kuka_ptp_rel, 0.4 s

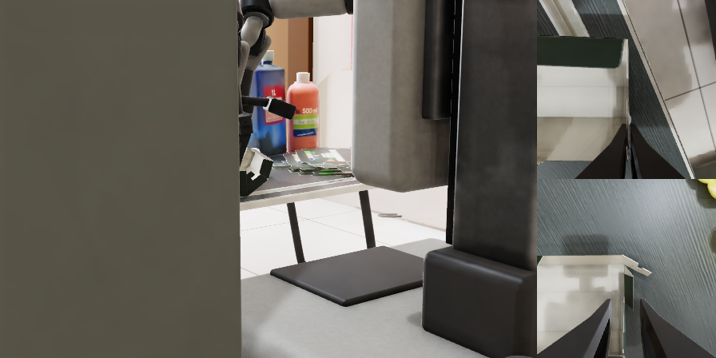R joints -43 18 -51 -80 -7 61 -55, 521 -55 65, 7 18 -98, 92 -39 0, 22. L joints -63 26 -90 -95 4 36 -47, 377 21 43, -3 -9 -99, -93 37 -1, 3. Camera -611 626 247, 81 -56 -18, -57 -82 0

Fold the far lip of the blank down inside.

R: PTP_REL {A1 4.61, A2 14.10, A3 3.43, A4 -18.91, A5 7.70, A6 0.55, A7 4.17}
R: GRIP(23.7)
L: GRIP(0.0)
